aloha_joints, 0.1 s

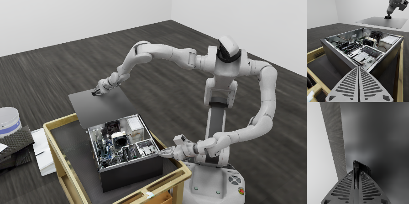R joints 79 -45 110 -104 -19 -12 8, -57 -896 270, -34 -69 -64, 54 42 -73, 11. L joints 10 8 61 -80 -15 25 -51, 394 -322 197, -17 -85 -50, -98 19 0, 0. Base. Head -53 44. Camera 1518 -111 1347, -81 -18 -56, -22 98 0
[0.182, 0.148, 1.059, -1.398, -0.260, 0.431, -0.896, 0.00, 1.375, -0.781, 1.926, -1.813, -0.337, -0.217, 0.143, 0.09, 0.000, 0.000, 0.000, -0.921, 0.774]

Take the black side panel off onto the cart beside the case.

[0.183, 0.147, 1.061, -1.395, -0.258, 0.433, -0.893, 0.00, 1.368, -0.813, 1.912, -1.776, -0.344, -0.218, 0.121, 0.00, 0.000, 0.000, 0.000, -0.921, 0.774]
